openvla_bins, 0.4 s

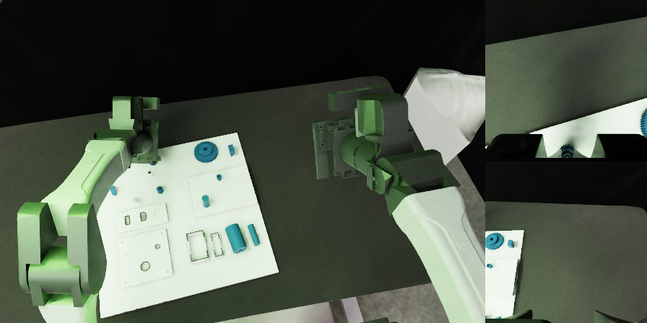R 180 -2 705, -14 -25 96, 98 -17 10, 74. L -230 -9 930, 2 -9 100, 100 2 -2, 12. Camera 827, 0 -51 -86

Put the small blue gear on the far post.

128 128 128 128 128 128 255 128 122 117 133 128 127 118
